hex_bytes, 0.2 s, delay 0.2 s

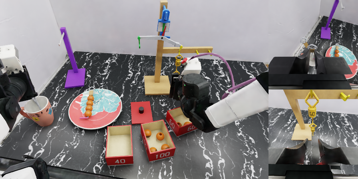R 168 461 517, 0 17 99, 100 -1 0, 42. L -362 374 427, -29 30 91, 95 0 30, 15. Camera 552, -1 68 73, 100 2 0

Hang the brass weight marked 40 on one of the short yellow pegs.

7E57F98F78037F57FA883800800800800800800FFF
